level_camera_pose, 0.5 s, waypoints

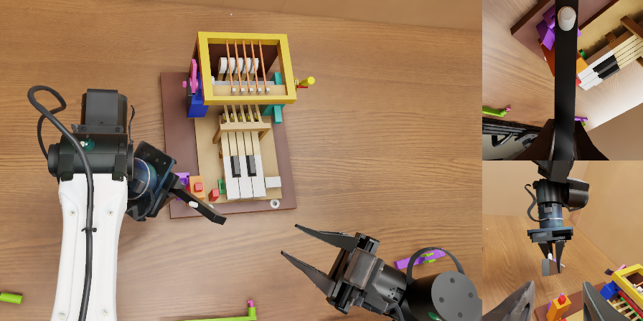R 205 548 54, -89 13 43, 38 -27 88, 38. L 47 683 153, 58 81 8, 40 -37 84, 13. Camera 860, 22 93 28, 97 -23 0
R551637263411513543538473588038 L512671288558581508540463584013

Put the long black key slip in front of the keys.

R545644264410519538531468590039 L523662279571570502530467589000
